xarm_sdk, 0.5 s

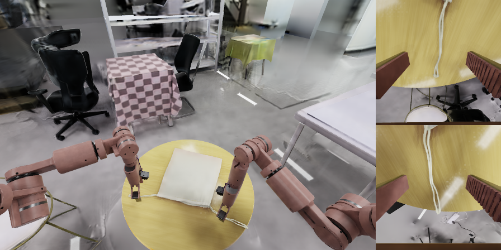R 413 -153 35, 2 1 -100, 83 -56 1, 81. L 498 209 32, 0 -2 -100, -99 -12 1, 81. Base. Camera 56 0 740, 79 0 -61, 0 -100 0
right.set_servo_cartesian([413.2, -153.2, 34.5, 179.7, -1.1, 55.8])
right.set_gripper_position(850)
left.set_servo_cartesian([498.1, 208.7, 32.4, 179.6, -1.2, -83.2])
left.set_gripper_position(850)
base.move(0.0, 0.0, 0.0)

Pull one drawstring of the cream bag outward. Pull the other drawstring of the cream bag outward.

right.set_servo_cartesian([411.3, -148.7, 32.1, 179.7, -0.7, 56.4])
left.set_servo_cartesian([497.0, 204.9, 30.3, 179.4, -0.6, -84.0])
base.move(-0.3, -0.1, 0.0)
